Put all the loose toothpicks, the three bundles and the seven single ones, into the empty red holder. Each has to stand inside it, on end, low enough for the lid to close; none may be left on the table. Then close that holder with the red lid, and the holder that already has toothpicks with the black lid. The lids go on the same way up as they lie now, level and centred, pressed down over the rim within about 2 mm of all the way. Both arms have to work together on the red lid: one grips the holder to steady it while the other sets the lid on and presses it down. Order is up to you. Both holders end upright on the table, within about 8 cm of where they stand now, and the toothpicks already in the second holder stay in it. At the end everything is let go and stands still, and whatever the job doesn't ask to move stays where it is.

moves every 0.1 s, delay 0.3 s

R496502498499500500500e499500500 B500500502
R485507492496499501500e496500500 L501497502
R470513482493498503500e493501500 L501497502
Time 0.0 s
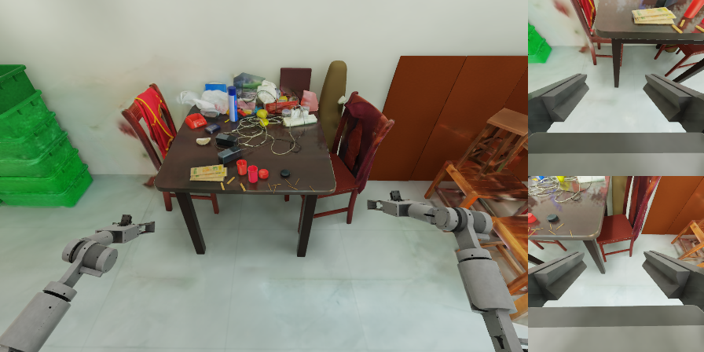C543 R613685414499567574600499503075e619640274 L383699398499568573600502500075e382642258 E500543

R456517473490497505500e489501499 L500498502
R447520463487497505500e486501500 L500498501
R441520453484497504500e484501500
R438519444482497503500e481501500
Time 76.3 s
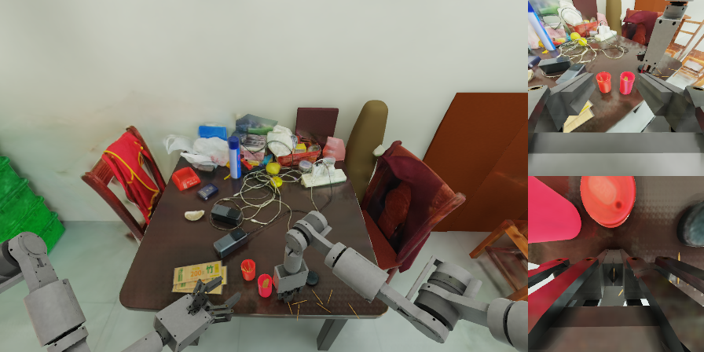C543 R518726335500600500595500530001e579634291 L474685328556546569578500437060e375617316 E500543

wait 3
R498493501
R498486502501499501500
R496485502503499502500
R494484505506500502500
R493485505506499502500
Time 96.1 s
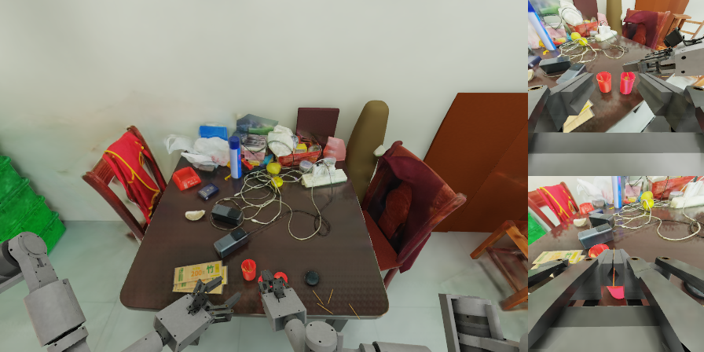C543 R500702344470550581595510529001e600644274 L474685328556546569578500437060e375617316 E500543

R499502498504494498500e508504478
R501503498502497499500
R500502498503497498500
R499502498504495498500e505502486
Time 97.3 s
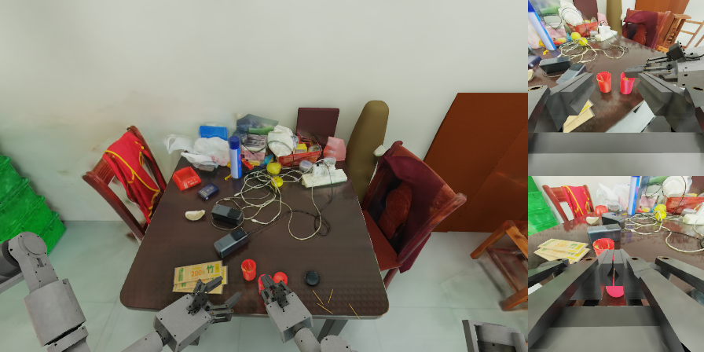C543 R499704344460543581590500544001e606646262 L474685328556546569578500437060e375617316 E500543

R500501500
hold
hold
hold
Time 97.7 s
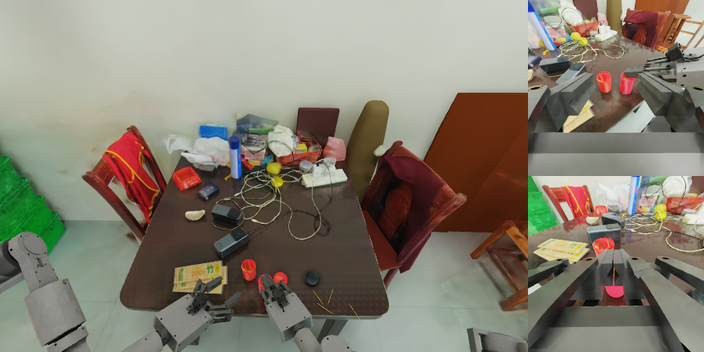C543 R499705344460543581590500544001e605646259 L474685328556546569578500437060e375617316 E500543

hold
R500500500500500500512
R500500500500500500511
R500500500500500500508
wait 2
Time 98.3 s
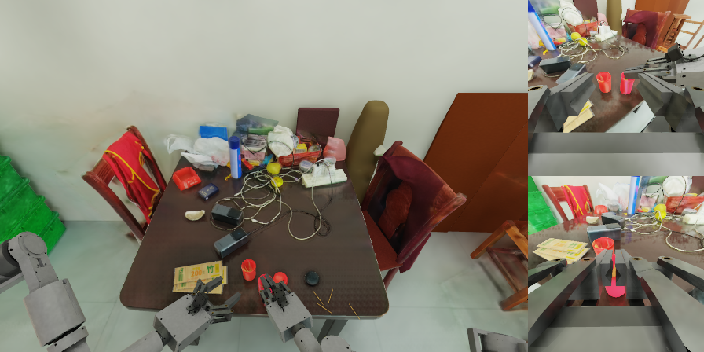C543 R499705344460543581590500544007e605646259 L474685328556546569578500437060e375617316 E500543

hold
R501493500
R501486500
R505489498493504500500
R511494496486508499500
R512494495483509499500
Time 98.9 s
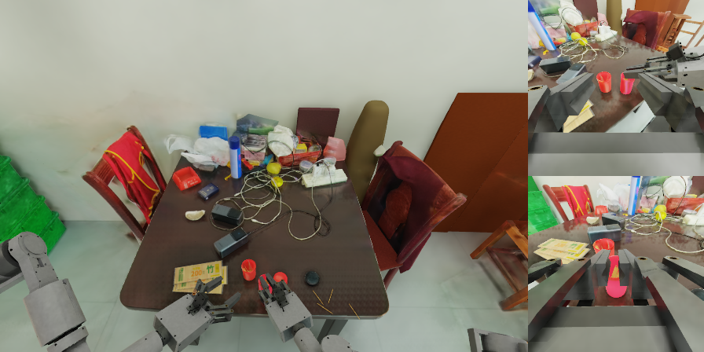C543 R498703343460543581590500544011e605646259 L474685328556546569578500437060e375617316 E500543

R511494494483509499500
R510494494483510500500
R510494494483509500500
R510493495483509499500e480496516
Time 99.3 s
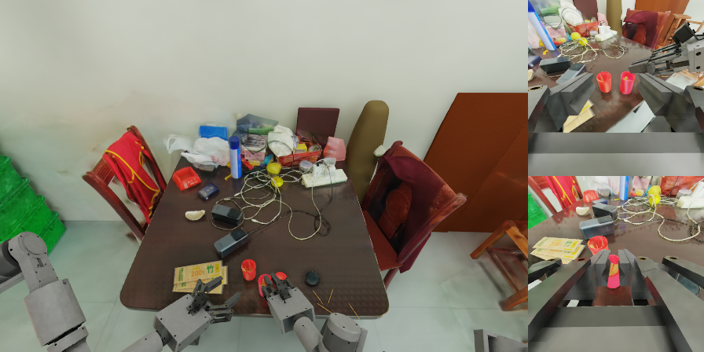C543 R503700342470559575594505534011e603646258 L474685328556546569578500437060e375617316 E500543

R510493495483509499500e479495521
R509492495484509499500
R511493495484509498500
R510493495483508498500e480491528
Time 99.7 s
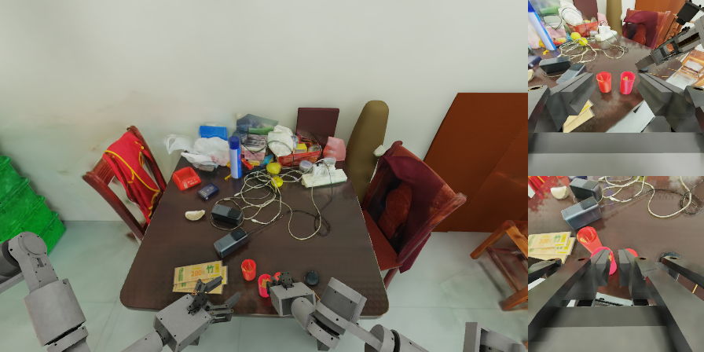C543 R508698339481578560598510519011e595645262 L474685328556546569578500437060e375617316 E500543

R509493495483509499500e484490533
R510492496484509499500
R511492496484508499500
R510492495484508498500
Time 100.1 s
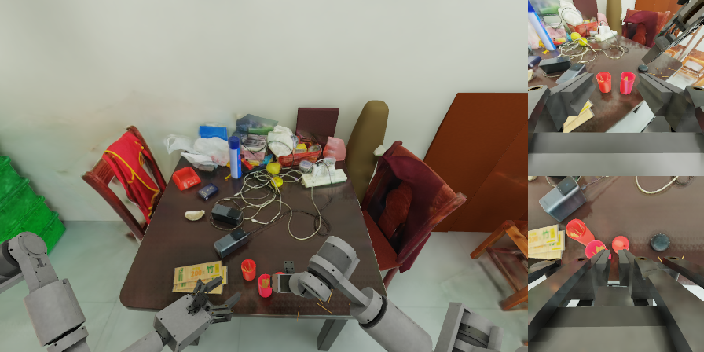C543 R513695337490591541599510503011e585642271 L474685328556546569578500437060e375617316 E500543

R510492495484509498500e491485534
R510492495483509499500e496485536
R511492496483508499500
R505495498491505499500
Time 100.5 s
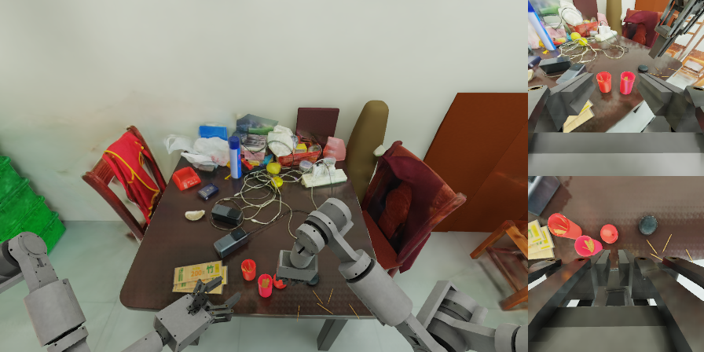C543 R517692334496598518599506488011e577637282 L474685328556546569578500437060e375617316 E500543

hold
hold
hold
hold
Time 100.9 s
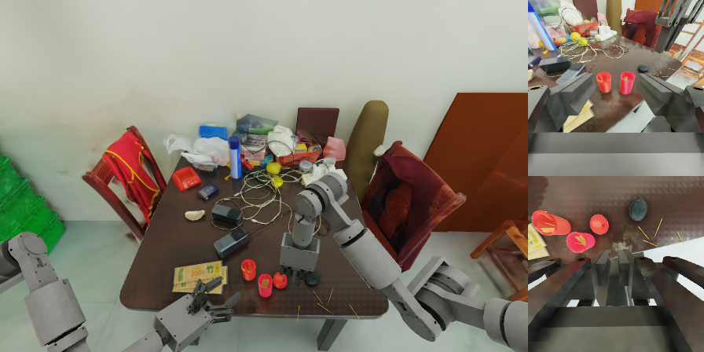C543 R521689334499600501598501478011e575632291 L474685328556546569578500437060e375617316 E500543

R501510500e503503497
R505536500e511508490
R510562499e518514483
R516575494e522515479
R519571490e521513480
R515547491e513508486
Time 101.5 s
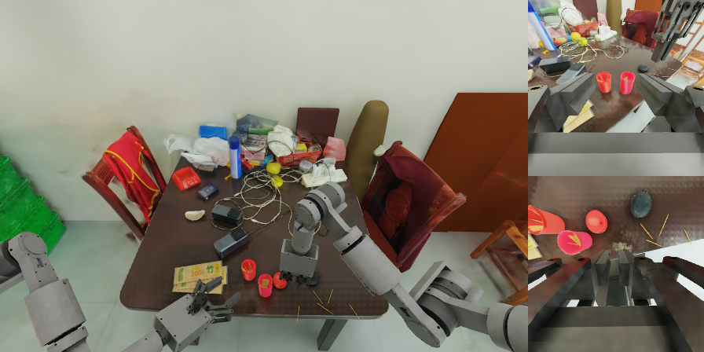C543 R521700333499600500598501478011e578634289 L474685328556546569578500437060e375617316 E500543

R506518495e505503495
R501503499
hold
hold
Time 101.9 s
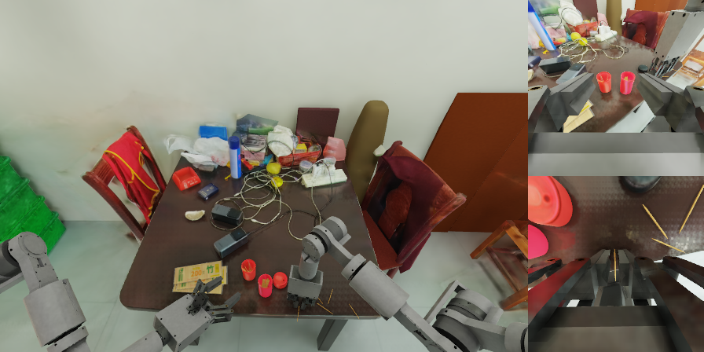C543 R528724329500600499597500478011e585639282 L474685328556546569578500437060e375617316 E500543

hold
R501502500
R501503501
R500503501
R500503500
R500503500e504499508
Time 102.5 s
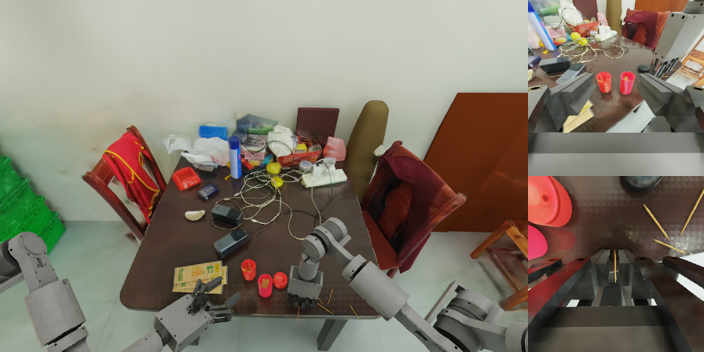C543 R528725330499600500598501478011e585639282 L474685328556546569578500437060e375617316 E500543

R500503500e505499509
hold
hold
hold
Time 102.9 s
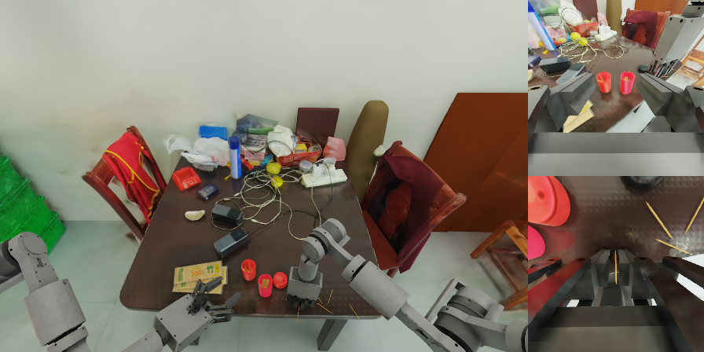C543 R528726330499600500597501478011e586639283 L474685328556546569578500437060e375617316 E500543

hold
hold
R500499500
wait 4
R500500500499500500494
R501500500499500499494
hold
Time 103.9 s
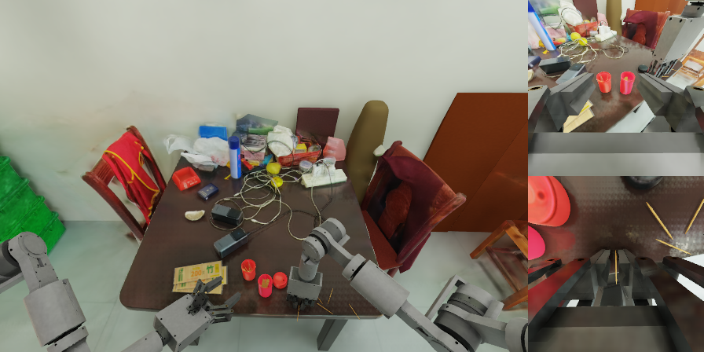C543 R528726330499600500597501478011e587639284 L474685328556546569578500437060e375617316 E500543

hold
hold
hold
hold
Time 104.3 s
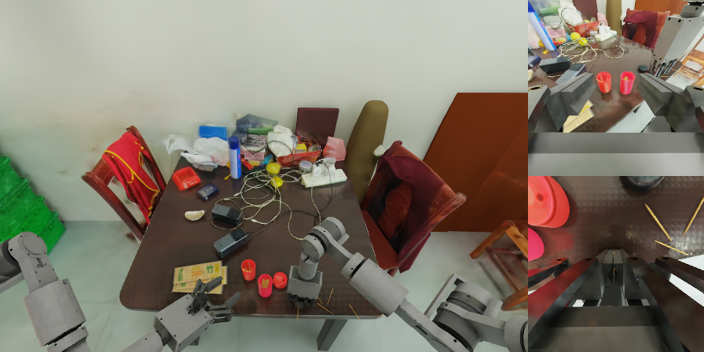C543 R528726330500600499598500478001e587639284 L474685328556546569578500437060e375617316 E500543

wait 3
R498492501501500501500
R496485502502499501500
R493483506504498500500
R490483508506497500500
R489483508507496501500
R489484508507496501500e505500505
R489485508507496501500e505499507
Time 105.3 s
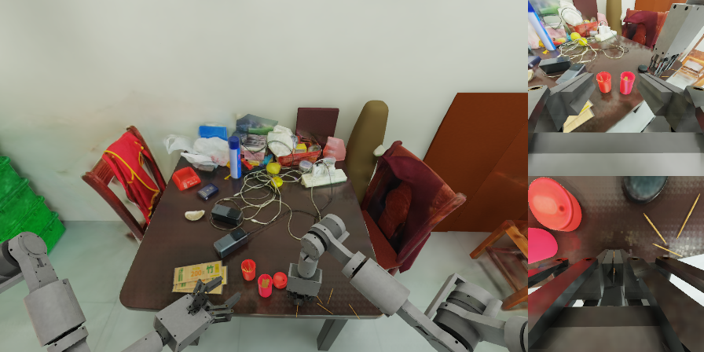C543 R526721332500600504598501480001e587639284 L474685328556546569578500437060e375617316 E500543

R489484508507496501500
R489484508507497501500
R489484508507496501500
R489484508507496500500
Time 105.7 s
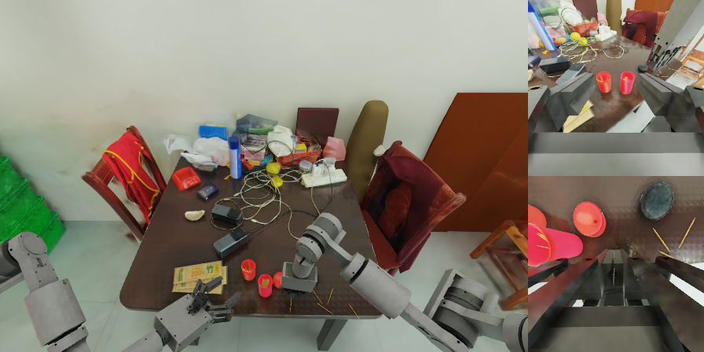C543 R521714335497599514599505486001e587639285 L474685328556546569578500437060e375617316 E500543

R489484507507497500500
R489484507507496501500e503498509
R489484507507496501500e505497511
R489484509508496501500
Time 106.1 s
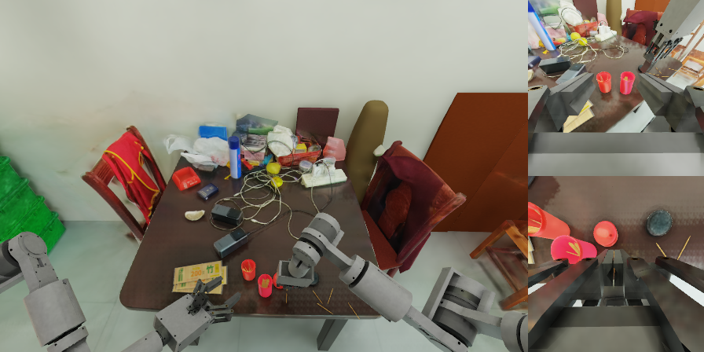C543 R516706339495596526600507493001e587638286 L474685328556546569578500437060e375617316 E500543

R488485508507496501500
R491489506507497501500
R492491504507497501500
R493494503507496500500e505500504
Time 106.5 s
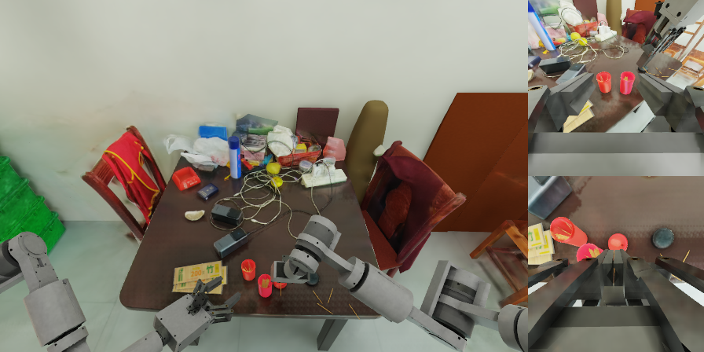C543 R512700342493594534600508499001e587638288 L474685328556546569578500437060e375617316 E500543

R493495503507496501500e507500505
R492496505507496501500
R492497505507496500500
R491497505507496501500
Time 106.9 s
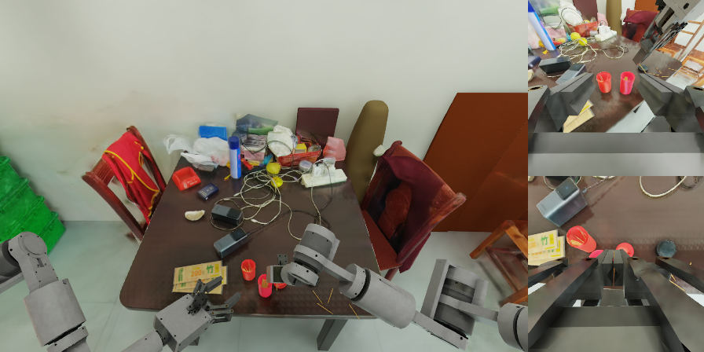C543 R508697343489589544599509505001e588638289 L474685328556546569578500437060e375617316 E500543

R490497506507496501500
R491498506507497500500
R491498505507497501500
R492500503507496501500e506500503
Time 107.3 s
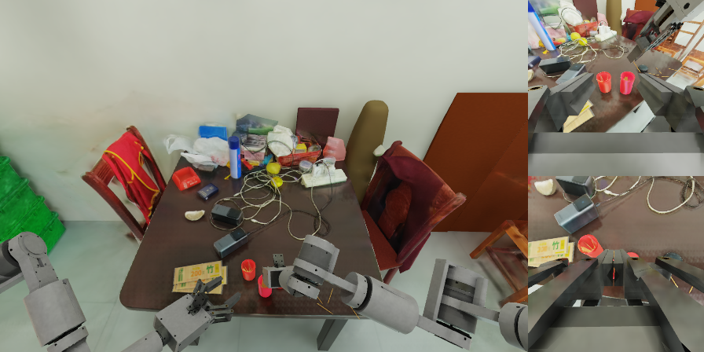C543 R504695346485584553599510512001e590638289 L474685328556546569578500437060e375617316 E500543

R493504502507496501500e507500503
R495506501507496501500
R498506499507496500500
R500507497507496500500
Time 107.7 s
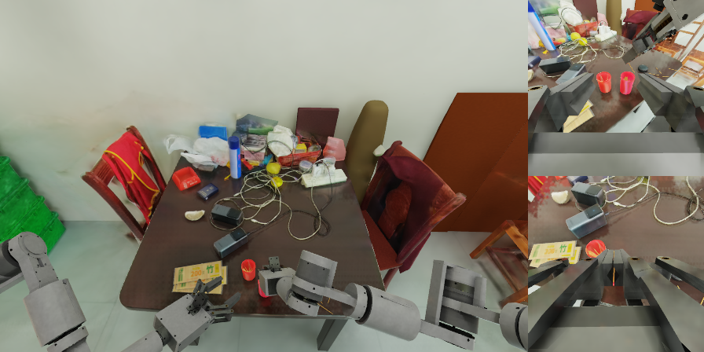C543 R500695347480577560598510519001e591639289 L474685328556546569578500437060e375617316 E500543

R500507497507496501500
R500507496507496501500
R500506497507497500500e508508479
R499506497507497500500e507508475
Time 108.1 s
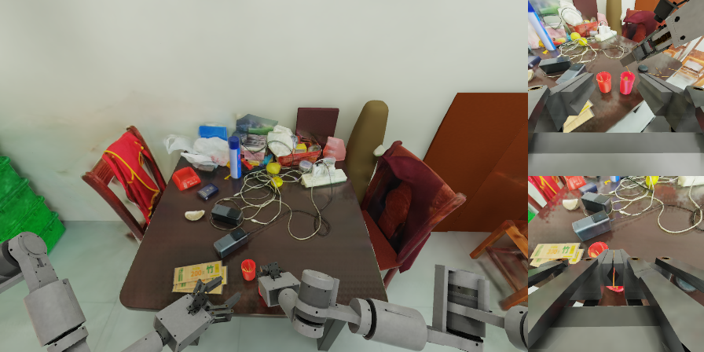C543 R499697347476570567596509525001e595640286 L474685328556546569578500437060e375617316 E500543

R499506495507496501500
R500503497504497501500
R501503498504498500500
R500504498506497500500e505505477
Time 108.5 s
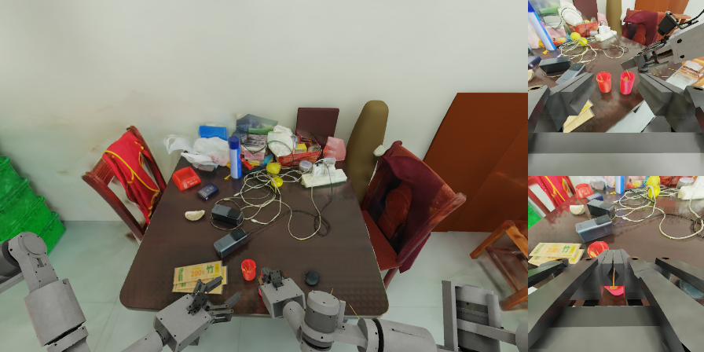C543 R498700346470561574594507532001e599643279 L474685328556546569578500437060e375617316 E500543

R500503498504498500500e504505475
R501504497503499501500
R499503497505497501500
R500502498504497500500
